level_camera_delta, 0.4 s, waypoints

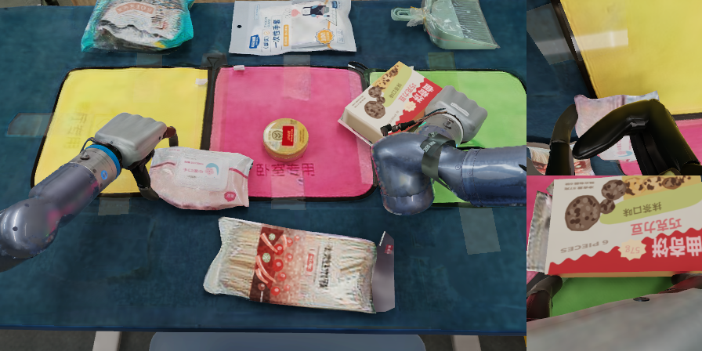R 242 667 494, -34 87 36, 74 1 68, 104, tips 4 67 145, 4 161 145, -14 84 91, -31 83 84, -45 82 69. L -192 666 417, 39 92 -8, 20 1 98, 91, tips 11 73 137, 21 152 144, 32 81 98, 42 80 77, 56 83 63. Camera 695, -3 85 52, 100 3 0

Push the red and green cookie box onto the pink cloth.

R484499544499455499500 L553502501501508499460
